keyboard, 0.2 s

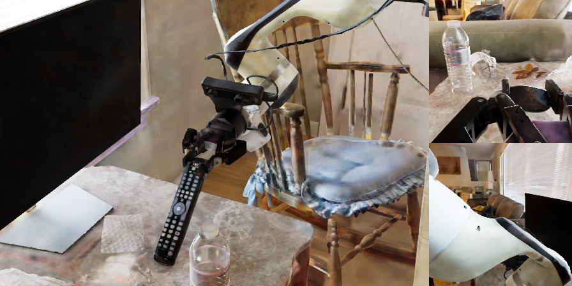R -34 552 903, -44 12 -89, -90 0 45, 46. Camera 702, 0 49 87, 100 0 0

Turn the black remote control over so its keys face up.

> d5 f22 w10 i5 l1 x40
